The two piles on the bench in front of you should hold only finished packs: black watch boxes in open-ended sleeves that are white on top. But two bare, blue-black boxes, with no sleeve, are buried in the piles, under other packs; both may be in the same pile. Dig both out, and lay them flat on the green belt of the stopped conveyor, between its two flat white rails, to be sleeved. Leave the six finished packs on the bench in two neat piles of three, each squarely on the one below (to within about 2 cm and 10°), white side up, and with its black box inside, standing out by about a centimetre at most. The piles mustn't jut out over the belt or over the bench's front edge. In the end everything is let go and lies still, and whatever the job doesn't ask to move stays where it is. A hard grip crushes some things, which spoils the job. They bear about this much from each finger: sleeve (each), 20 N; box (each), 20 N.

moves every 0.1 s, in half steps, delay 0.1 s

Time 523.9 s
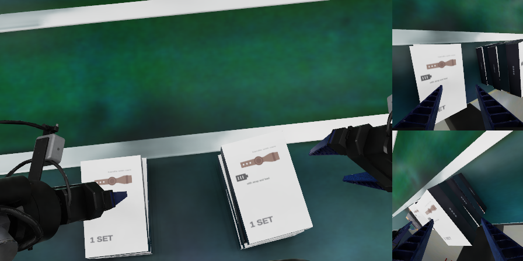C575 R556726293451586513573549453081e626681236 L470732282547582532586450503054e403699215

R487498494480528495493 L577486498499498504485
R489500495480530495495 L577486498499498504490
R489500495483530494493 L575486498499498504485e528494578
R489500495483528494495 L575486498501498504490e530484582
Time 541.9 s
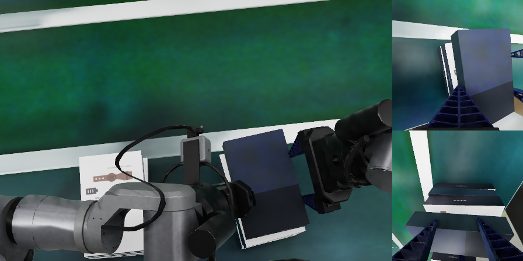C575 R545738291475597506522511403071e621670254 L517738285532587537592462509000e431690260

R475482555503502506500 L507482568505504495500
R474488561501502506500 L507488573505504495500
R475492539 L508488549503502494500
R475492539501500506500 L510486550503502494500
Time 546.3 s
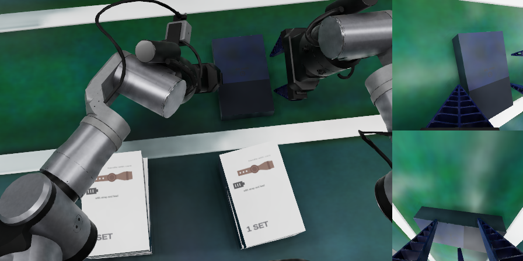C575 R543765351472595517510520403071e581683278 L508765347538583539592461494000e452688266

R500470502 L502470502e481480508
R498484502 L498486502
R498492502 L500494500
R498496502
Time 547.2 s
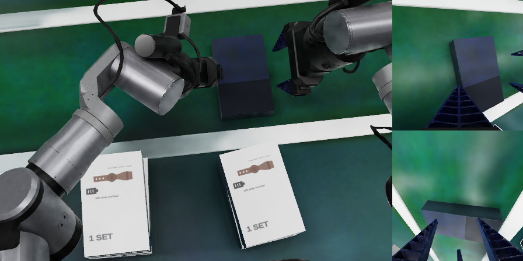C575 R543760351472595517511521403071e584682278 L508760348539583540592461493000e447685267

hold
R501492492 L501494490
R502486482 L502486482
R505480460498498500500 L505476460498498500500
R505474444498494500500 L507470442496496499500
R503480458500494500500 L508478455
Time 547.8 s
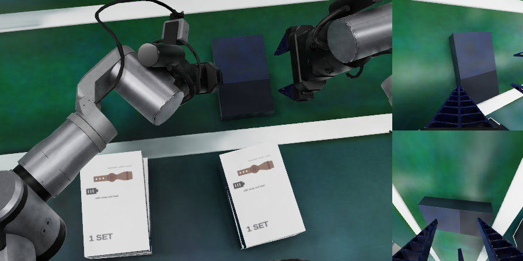C575 R543756346472595516511520403071e590682275 L508756342538584539592460497000e442686266

R503482458498494500500 L510478453500502500500
R505478446 L505476442498496500500
R506480450498496500500 L509476445
R503480446498494502495 L507476444498500500500
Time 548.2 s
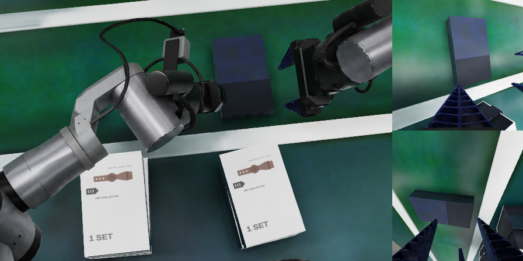C575 R544751335472595514515519403071e601681270 L509751330537584539592460499000e433686263

R503476442498494502495 L506474438496498499500
R507480448 L509476447
R505482448498496500500 L509474447498498500500e486512486
R506478440498494500500 L506472440498494500500e486514484
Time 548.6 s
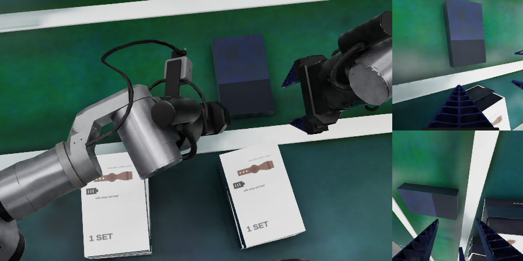C575 R545746326470595512517518403067e607680265 L510747319536586537592460502000e429686262

R505482448498494500500 L509474447
R505488446498494500495e526502471 L507480444498498498500
R506492438498494502495e529504465 L506484438496496498500
R507494444 L507488444
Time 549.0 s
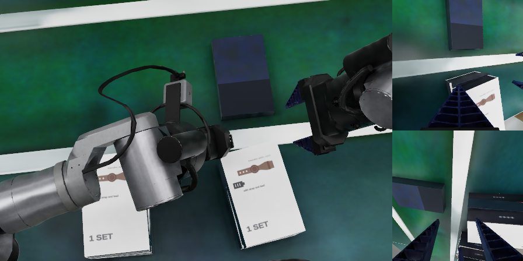C575 R546742313469595509521516404062e614678259 L511743305536586536591459507000e426688259

R505498444498496500500 L507494442498498500500
R504500440 L506498436496496499500
R505500444498496502500 L508498439
R504500454498494502500 L506498450498498500500e504524486
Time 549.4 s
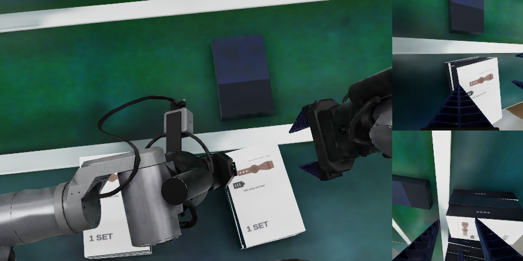C575 R547742303469595508523515404062e619677254 L512742294535587535591459510000e425690257

R503502462 L505498460e506524487
R502502468498498500495 L508496467498498498500
R503502474498498500495 L505496476
R503500480 L505498480
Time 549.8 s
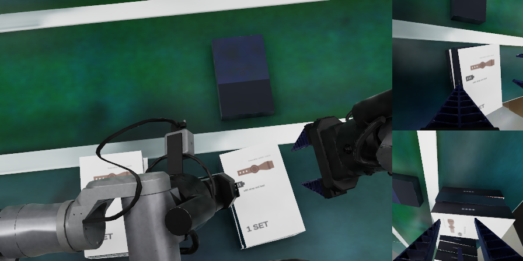C575 R548742296469595506525514404059e622676250 L512742286534587534591460512000e425693255

R502502482 L504498482500498498500
R501502490 L504498488
R501502490 L503500490
R502500488 L503500490
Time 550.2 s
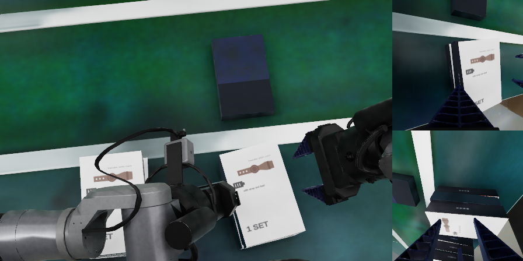C575 R548742293468595505526514404058e623675248 L512742283534587535590459514000e425695254

R502502486500498500500 L504500486
R502502488 L504498486
R501502490 L503498490498500500500
R501500496 L504498497
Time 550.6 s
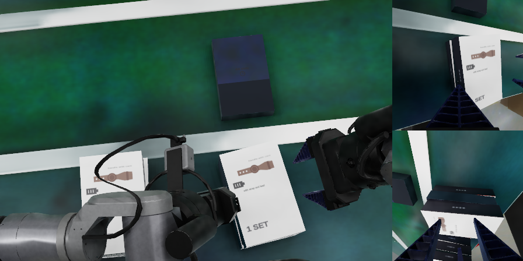C575 R548742290468595505527514405058e624674247 L513742281534588534590459514000e425695254

L504498502
L501498504
L501498504
L501498504
L502498502
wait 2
R502512498 L504508502
R502522498 L504520502
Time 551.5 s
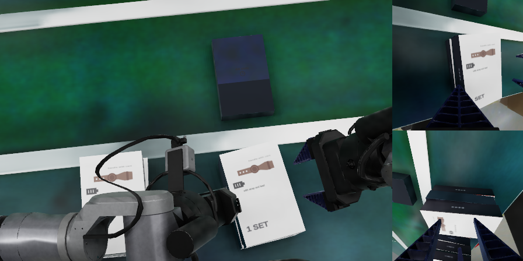C575 R548742290468595505527514405058e624675246 L513742281535587534590459514000e426696254

R501542496 L504542499
R497552496 L506556497
R497536494 L503540494
R493522495 L506524497
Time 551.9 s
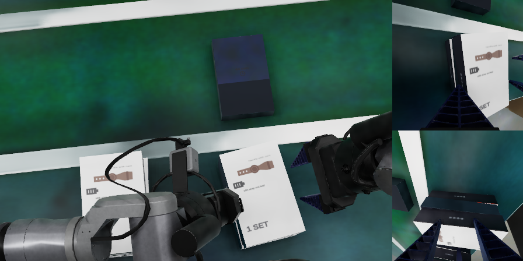C575 R548750290468595505526514405058e623678245 L514750281535587534590459514000e427698252

R486520496 L514520502
R483514494 L514514500
R480502495 L514506500
R484498496 L512500502
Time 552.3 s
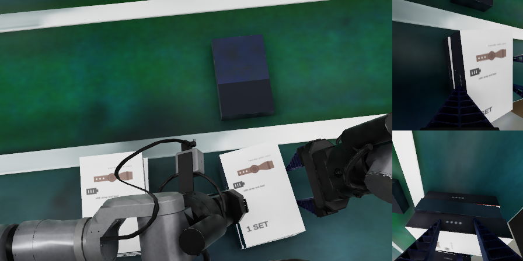C575 R546752290469595505526514404058e622681246 L517752282535587534590459514000e429700252

R487498494 L508498501
R487498494 L508498499
R487498494 L506498499
R487496494 L506498499
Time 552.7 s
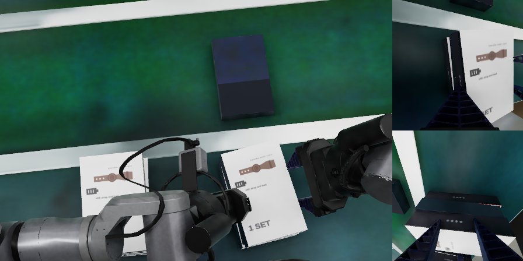C575 R546752290470595506526514404058e621681246 L518752282534588534590460514000e430700252

R487496494 L506496499
R487492492 L506494499
R487490492 L506490499
R489484495 L506484499
R489480495 L508478501
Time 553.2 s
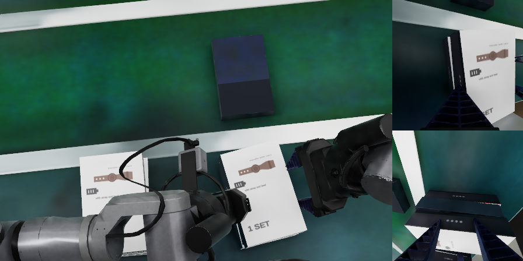C575 R545751289470595506526514404058e622680247 L517751282533588533591460515000e430699253

R488474496 L508470503
R488470496 L508466501
R490478497 L510474501
R491490495 L510486501
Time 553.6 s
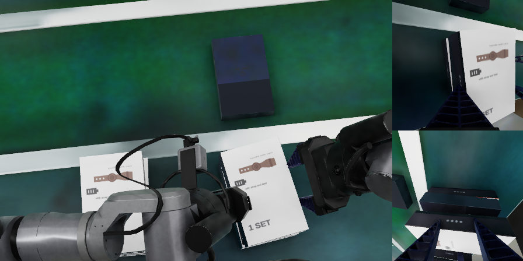C575 R545747290470595506526514404058e622679247 L517747282533588534591460515000e430698254

R491496495 L508492499
R489496495 L508494501
R489496495 L508494501
R489496495 L508494501
R489498495 L508494501
R489498495 L508494501
R489496495 L508494501
R489496495 L508494501
R489498495 L508494501
R489498495 L508494501
R489496495 L508494501
R485490494 L502486500
R479484493 L498480500502502498500
R461470491499500504500 L480466499502504498500
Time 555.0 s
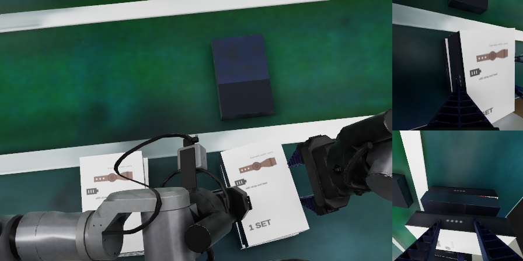C575 R545746289470595506526514404058e622678248 L517746282533588534591460514000e429697254

R447460489499502504500 L466458498
R433452489499502504500 L452452498502506496500
R425452488 L444450497502508496500
R421452490502500502500 L440450496
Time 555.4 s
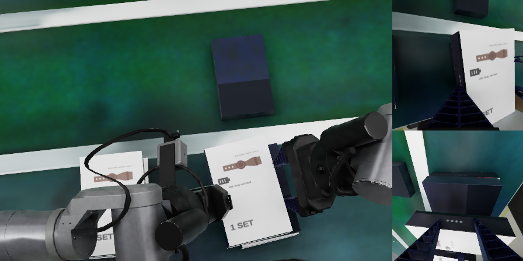C575 R536738288470595506522513403058e617679254 L507739281534588533591460511000e421692253

R423454488502502502500 L442452497501504496500
R425456488 L444456497500506498500
R427458491501500504500 L446458497502506498500
R446472493 L466470498
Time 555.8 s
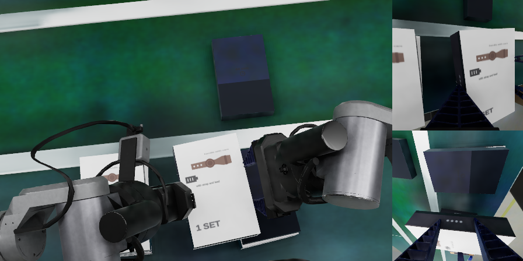C575 R522730286470595507519513403058e607681265 L493730281535588531592461509000e408684247

R445482491502500502500 L462480497
R429486487 L448484495501506496500
R443486491501500504500 L460490497
R443492491e458488529 L460494499
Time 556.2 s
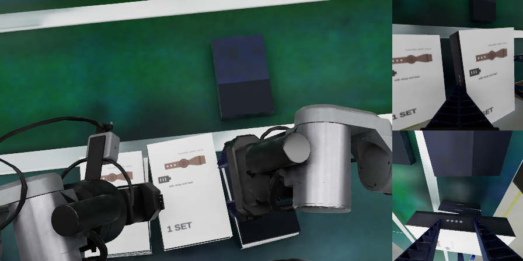C575 R511726285470595508517514402058e596681273 L482727280536588530592461506000e397676237

R429496487500502502500e441488535 L446494495501506496500
R441496490 L458496497
R441496490500500502500 L460498497e478482451
R429496487500502502500 L446496495501504496500e474470436
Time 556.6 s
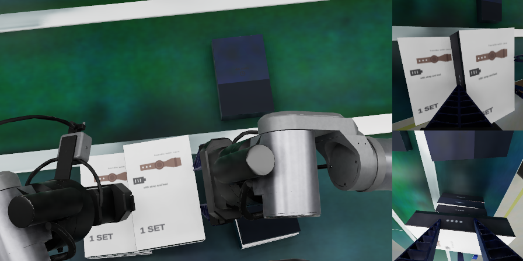C575 R500727284471595509514513402058e586680278 L471726279537588530592460503000e391670226

R441494490e453486520 L458498497
R441496490501502504500e453482518 L458498499500502498500
R429496489 L446498497500506498500
R439494490499500504500 L458500497
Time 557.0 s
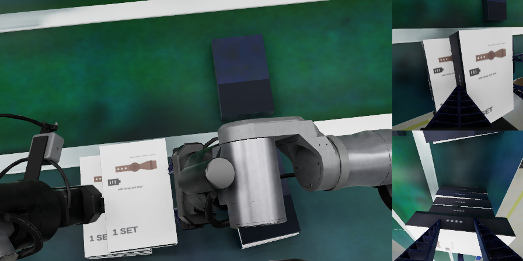C575 R490727282471595510511514402058e578679281 L461726279538588528592460500000e387664217

R451508492 L470512498
R449522489500502502500 L468522496501502496500
R461524489 L478528495
R477522493e492502499 L496526498
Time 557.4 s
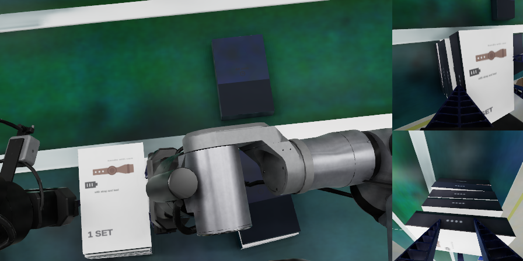C575 R481731281471595511509514401058e569680282 L452730278538588528592460499000e386659211

R487518494e500500500 L506518499
R491510495 L508512497
R490500497 L508504499
R491498495 L508500499
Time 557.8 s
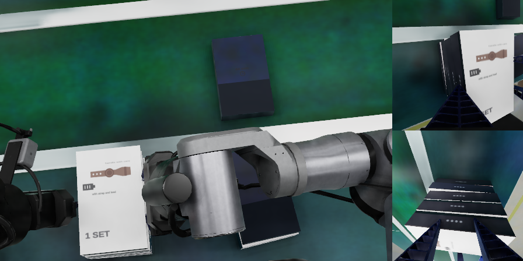C575 R480734281471595511509514401058e568681282 L451733278538588528592460499000e386661210

R495498495 L504502499
R501500496 L499504496
R508498497 L491504495
R516498498 L480502495
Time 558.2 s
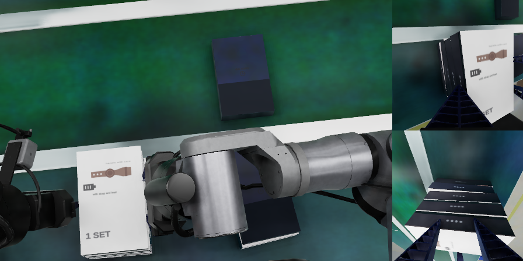C575 R481734281470595510509514401058e570681281 L451734278540587528591459498000e386661209

R512490502 L484492498
R504482499 L492482499
R502462500 L496464498
R504448502 L497452496
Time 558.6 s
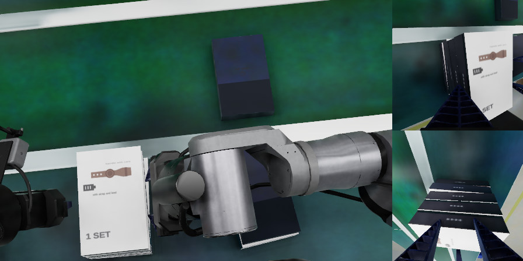C575 R483730280470595509510513401058e571679282 L449730278540587528591458499000e386656207

R501456504 L496460498e501482494
R502470502 L496474498e501496494
R502486500 L500488498
R500494502
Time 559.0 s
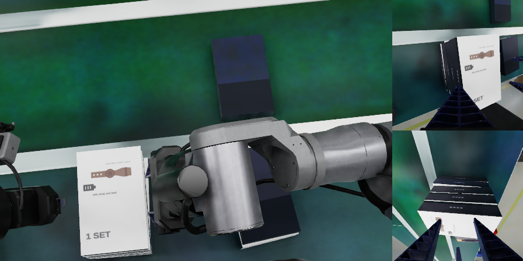C575 R483724281469595510510513401058e571676283 L449723278540587528591459499000e386653206

L499502496
L499502494
L499502496
hold
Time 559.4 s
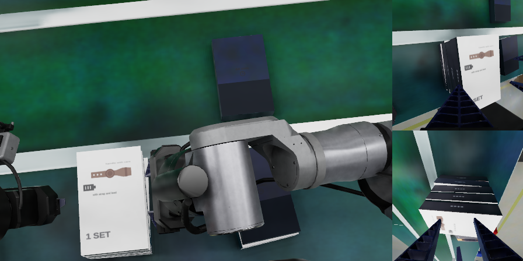C575 R483723281470595510510514401058e571675283 L448723278540587528591459499000e386653207

hold
R514500502 L514502500
R528500504500498500500 L528502502
R549502508502496500500 L550498504502498500500
R563502508 L566498504
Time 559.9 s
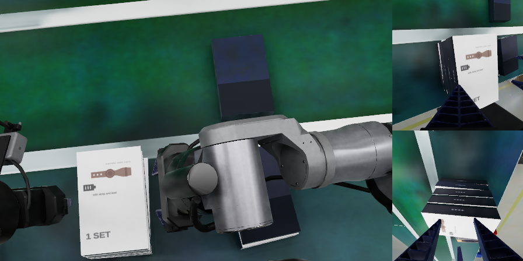C575 R488723282470595510511514402058e575675283 L452723278539588528591459500000e386654210

R558500507500498500500 L564500500500500500500
R556500507500496500500e563486484 L564500504
R563500508e571486479 L570498505502498498500
R565502510502498500500 L570498503
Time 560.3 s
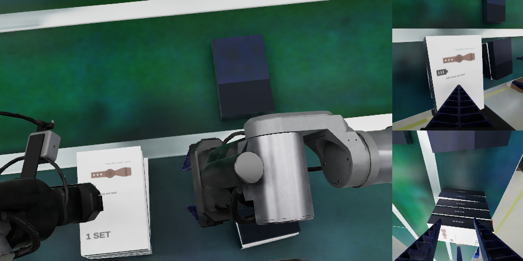C575 R502723284470595510514515402058e590673279 L467724279538588530591459503000e389664222

R563502508502496500500 L568500503500500500500
R567502509500496500500 L572500505500498500500
R565502508500496500500 L568498505500498500500
R563510510 L566508502500498500500
